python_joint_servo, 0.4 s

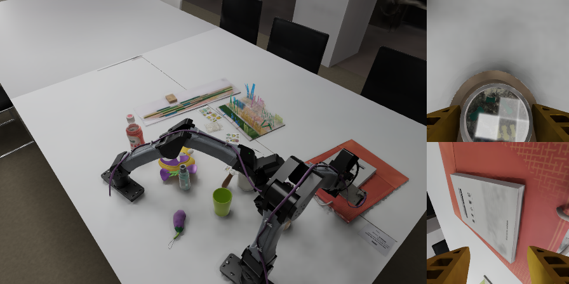R joints -10 101 63 -9 -1 93, 458 -387 115, 69 -10 -72, -70 17 -69, 48. L joints -61 145 122 -30 20 24, 250 -263 58, -3 -66 -75, -100 4 1, 60. Camera -357 -445 956, 57 45 -69, 62 -78 0
right.servo_j([-0.180, 1.755, 1.097, -0.150, -0.025, 1.617])
right.gripper.move(0.048)
left.servo_j([-1.072, 2.535, 2.135, -0.526, 0.354, 0.426])
left.gripper.move(0.060)

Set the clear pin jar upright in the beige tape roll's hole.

left.servo_j([-1.070, 2.549, 2.112, -0.480, 0.335, 0.397])
left.gripper.move(0.049)
